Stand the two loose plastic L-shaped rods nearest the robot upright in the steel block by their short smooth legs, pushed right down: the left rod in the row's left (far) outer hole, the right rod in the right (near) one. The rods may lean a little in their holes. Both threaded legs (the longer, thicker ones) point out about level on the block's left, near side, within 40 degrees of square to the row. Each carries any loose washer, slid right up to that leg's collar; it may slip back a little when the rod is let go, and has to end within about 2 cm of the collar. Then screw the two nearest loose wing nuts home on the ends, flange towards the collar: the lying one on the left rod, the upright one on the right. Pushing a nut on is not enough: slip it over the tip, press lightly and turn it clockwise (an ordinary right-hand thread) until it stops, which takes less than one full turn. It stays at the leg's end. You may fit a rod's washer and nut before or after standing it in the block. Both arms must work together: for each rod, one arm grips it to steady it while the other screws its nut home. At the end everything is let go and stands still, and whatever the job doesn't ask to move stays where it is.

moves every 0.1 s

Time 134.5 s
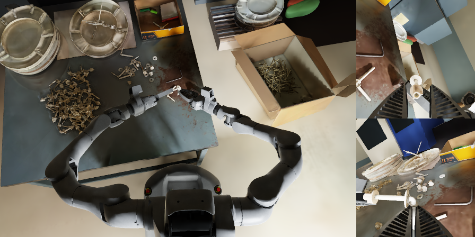C570 R504823409424530557565541564005e614754301 L493808401574538556555419483038e392737287

hold
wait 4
L500500500497499498495
L500500500495497497495
L500500501492494494495
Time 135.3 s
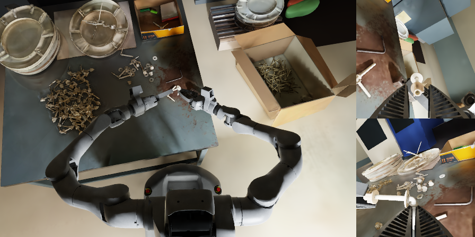C570 R504823409424530557565541564005e614754301 L494809400574539555553416488033e392737287

L500499501489492492495
L499500502488491492495
L499499502488492492500
L499499502488492492500
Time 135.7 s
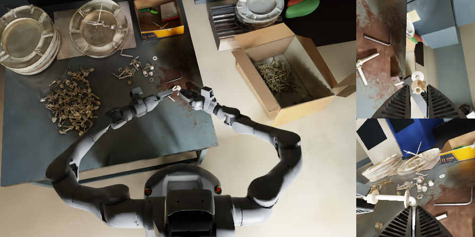C570 R504823409424530557565541564005e614754301 L494810399572541556544410509028e392738286

L498499502489491492500
L499499502491493494500
L498500502493495495500
L498497503497497497495e500505496
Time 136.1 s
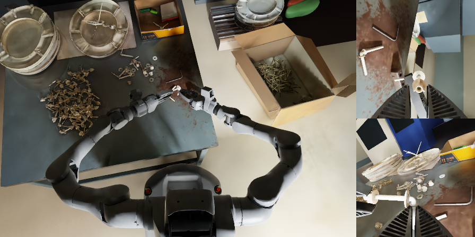C570 R504823409424530557565541564005e614754301 L494809399571541557535409522027e392739286

L497498503500498499495e500505496
L499502500499499500495
L499500501500499500495
L499499503500499500495
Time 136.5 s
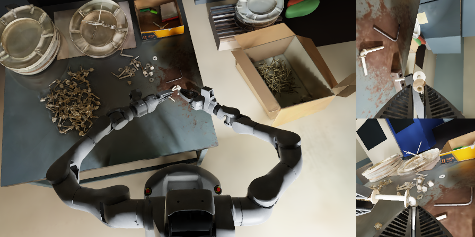C570 R504822409424530558565541564005e614754301 L494810399571542557535409523018e392740285

L498498503500499499495
L498498502500500499495
L498499502500500500495
L499500501500500500495
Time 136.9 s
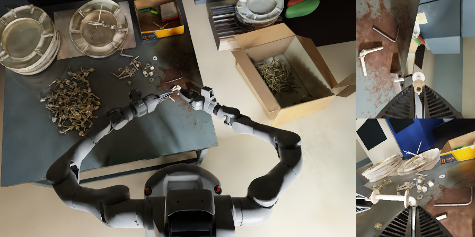C570 R504822409424530558565541564005e614754301 L494810400571541557534409523012e392740285

L500500501500500500495
L499500501500500500495
L499500501500500500495
L500500500500500500495
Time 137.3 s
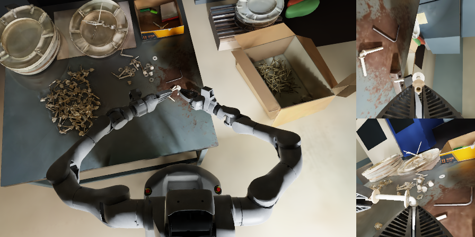C570 R504822409424530558565541564005e614754301 L494810400571541557534409523011e392740285

L500500500500500500509
hold
L501500500
L501500501
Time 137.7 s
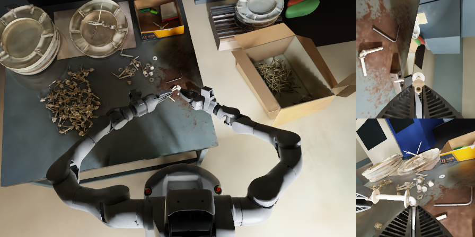C570 R504822409424530558565541564005e614754301 L494810400571541557534409523012e392740285

L501500501512506509500
L500500500523513518500
L502499499532519525500
L502498499537522529500
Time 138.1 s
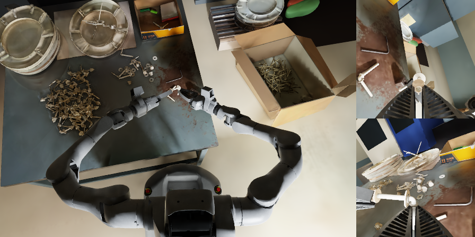C570 R504822409424530558565541564005e614754301 L494810400570541558560422482012e392739285

L502498499539523531500
L502497499539523531500e499502497
L503496499539523530500e499504496
L504498497539524530500
